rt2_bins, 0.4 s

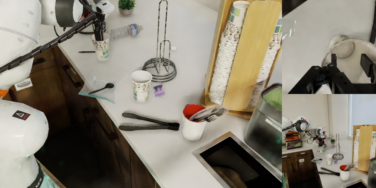R 645 395 114, 0 0 -100, 74 67 0, 47. Camera -74 -494 768, 56 50 -66, 66 -75 0

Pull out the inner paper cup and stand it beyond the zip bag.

0 128 128 117 128 128 128 121
